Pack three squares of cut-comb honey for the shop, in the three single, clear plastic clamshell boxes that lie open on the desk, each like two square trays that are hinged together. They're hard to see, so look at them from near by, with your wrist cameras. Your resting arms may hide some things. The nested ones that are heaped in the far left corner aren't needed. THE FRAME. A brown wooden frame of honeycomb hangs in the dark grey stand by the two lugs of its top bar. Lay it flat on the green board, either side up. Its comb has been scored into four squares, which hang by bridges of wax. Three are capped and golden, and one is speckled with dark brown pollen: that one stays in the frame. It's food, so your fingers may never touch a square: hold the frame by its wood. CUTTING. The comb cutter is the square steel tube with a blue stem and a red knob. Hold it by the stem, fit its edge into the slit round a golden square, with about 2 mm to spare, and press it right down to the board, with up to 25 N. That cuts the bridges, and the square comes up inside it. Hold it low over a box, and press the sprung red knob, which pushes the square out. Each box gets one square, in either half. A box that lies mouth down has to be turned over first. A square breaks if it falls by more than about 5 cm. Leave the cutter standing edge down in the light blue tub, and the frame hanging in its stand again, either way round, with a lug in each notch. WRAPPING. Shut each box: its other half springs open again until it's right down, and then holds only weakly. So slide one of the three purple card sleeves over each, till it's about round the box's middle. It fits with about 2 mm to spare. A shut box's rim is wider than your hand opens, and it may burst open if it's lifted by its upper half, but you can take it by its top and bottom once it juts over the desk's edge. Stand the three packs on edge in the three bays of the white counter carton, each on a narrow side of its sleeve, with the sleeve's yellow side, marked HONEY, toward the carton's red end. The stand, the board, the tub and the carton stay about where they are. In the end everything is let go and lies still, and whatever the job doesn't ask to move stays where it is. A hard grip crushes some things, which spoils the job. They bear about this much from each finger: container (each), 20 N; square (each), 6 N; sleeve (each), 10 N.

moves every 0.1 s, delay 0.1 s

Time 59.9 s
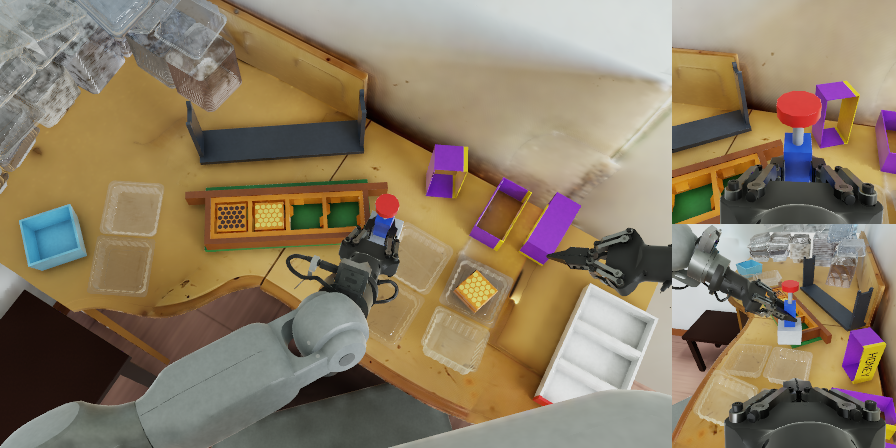C568 R576718333423558527533500594002e645631231 L520738352533553578593497463026e417693257

L541503483501514500490
L522508492501507500490
L507511499
L501509501
L501506500
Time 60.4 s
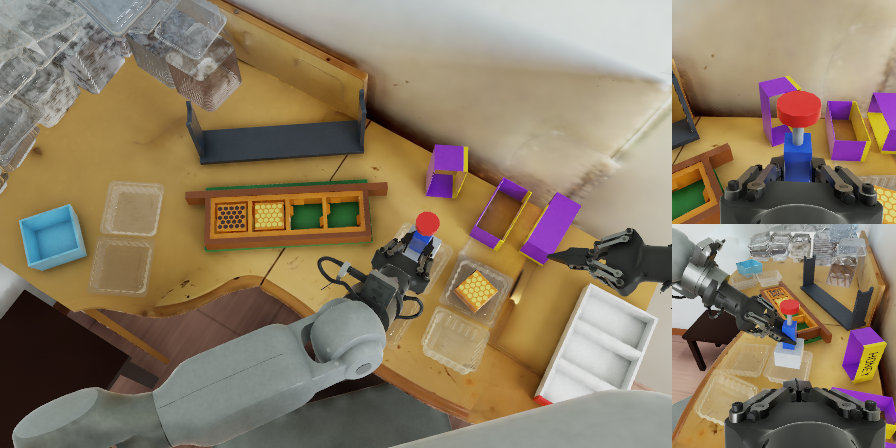C568 R576718333423558527533500594002e645631231 L533742347544553573586498449026e420692260

L502501500
L502499500e499497504
L502498500e499497504
L501497501
L501496503
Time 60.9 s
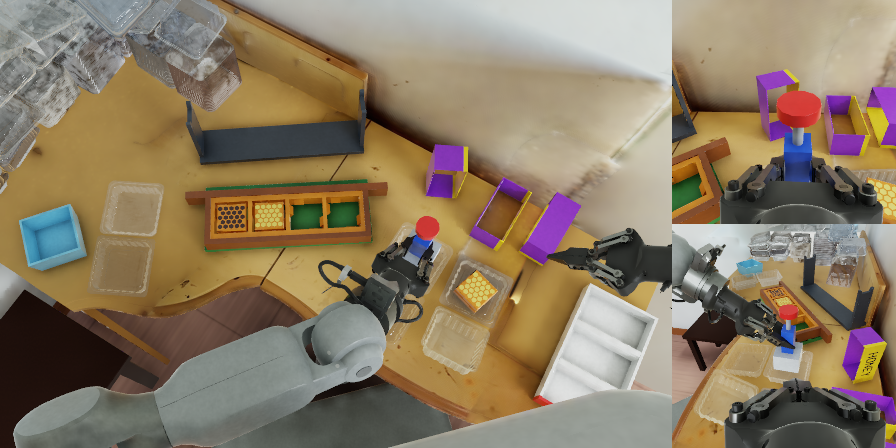C568 R576719333423558527533500594002e645631231 L533744346545553572586498449026e420692261

L501496502
L501497502
L501498501
L501498501
hold
